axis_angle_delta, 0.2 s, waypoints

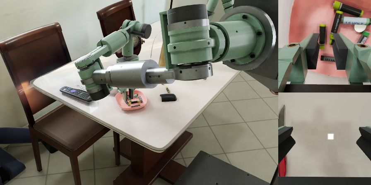R 401 -445 116, 26 1 -96, 1 -100 -1, 75. L 445 107 42, 0 0 -100, -36 -93 0, 19. Camera -232 934 777, 50 -67 -55, -80 -60 0

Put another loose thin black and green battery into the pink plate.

right rotation: 0.37 -0.61 -0.70 0.1
left position: -1.7 -4.1 1.4; rotation: -0.12 0.05 -0.99 4.6; gripper: 2.0
